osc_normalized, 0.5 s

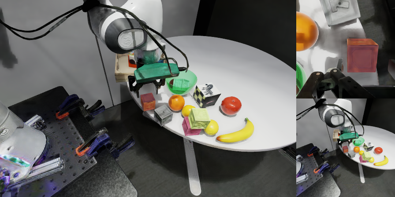R 445 -56 73, 0 0 -100, -90 44 0, 76. Camera 155 -388 493, 47 53 -71, 75 -66 0

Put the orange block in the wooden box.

[0.045, -0.017, -0.077, -0.007, -0.027, 0.014, -0.72]
